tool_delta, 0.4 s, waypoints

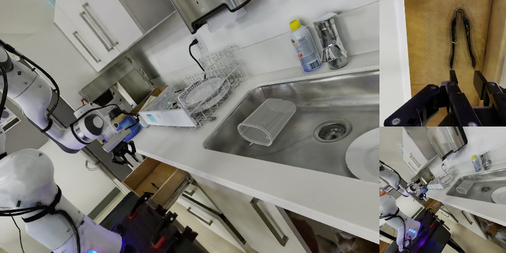R -596 404 899, 0 100 0, -76 0 -65, 29. Camera 443, -26 38 89, 83 55 0

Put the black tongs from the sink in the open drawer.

done
